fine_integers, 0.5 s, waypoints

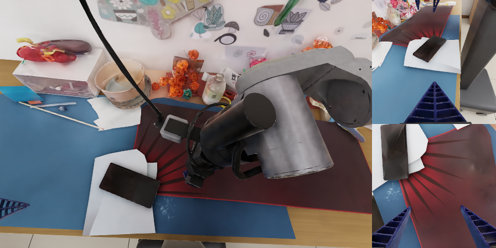R 256 -38 106, 13 33 -93, 92 -38 -1, 92. L 152 344 96, 16 -89 -42, -99 -17 -1, 0. Camera 132 0 553, 43 -6 -90, -4 -100 4
25558,-3805,10569,-24129,-16077,-4364,9211,15250,34415,9561,16684,-14139,10763,0

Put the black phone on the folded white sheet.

25571,-3640,10643,-24097,-16055,-4405,9300,15211,34410,9526,16692,-14132,10739,8
